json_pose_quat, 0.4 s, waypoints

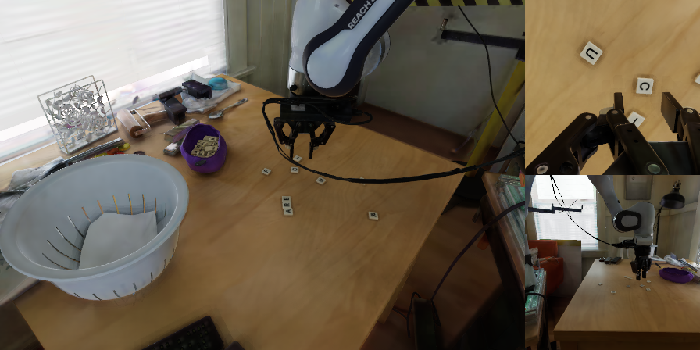R 542 -176 54, 1 -1 -100, 97 23 0, 41. Camera 471 475 521, 19 -75 -64, -97 -26 1
{"arm": {"position": [0.542, -0.176, 0.054], "rotation": [0.005, 0.619, 0.785, -0.002], "gripper": 0.041}}

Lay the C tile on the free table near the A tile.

{"arm": {"position": [0.557, -0.178, 0.029], "rotation": [0.010, 0.648, 0.762, 0.005], "gripper": 0.042}}
